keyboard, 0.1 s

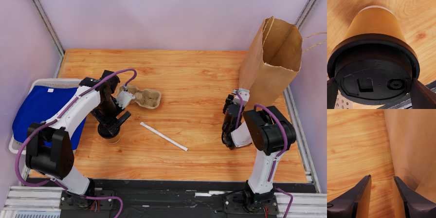R 315 901 583, 33 14 93, 94 0 -34, 25. L -222 849 430, 8 99 7, 71 0 -70, 72. Camera 959, 0 86 51, 100 0 0

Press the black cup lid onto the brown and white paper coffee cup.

L> x12
